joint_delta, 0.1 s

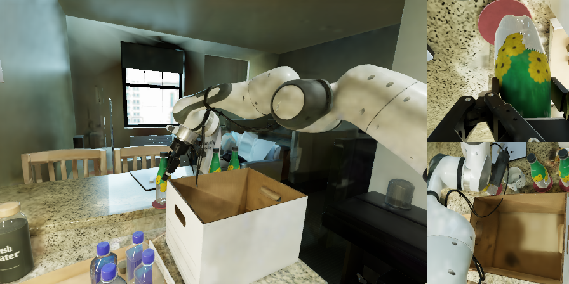R joints 6 57 9 -55 24 120 -80, 790 257 243, 6 48 -88, -99 16 2, 59. Camera -7 479 549, 86 -48 -19, -48 -87 4

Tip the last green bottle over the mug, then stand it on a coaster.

R488528515528520511485461
